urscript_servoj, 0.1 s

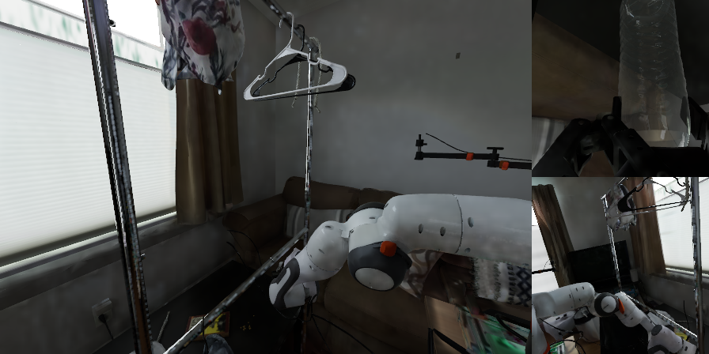R joints 7 93 -21 -67 54 196 -2, 731 -252 139, 55 -45 -70, 64 77 1, 55. Camera 271 507 807, 58 -79 -17, -81 -59 -1
servoj([0.1241, 1.6191, -0.3735, -1.1746, 0.9338, 3.4196, -0.0326])
rq_move(89)

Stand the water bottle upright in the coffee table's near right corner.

servoj([0.1307, 1.6392, -0.3856, -1.1546, 0.9358, 3.4067, -0.0355])
rq_move(209)
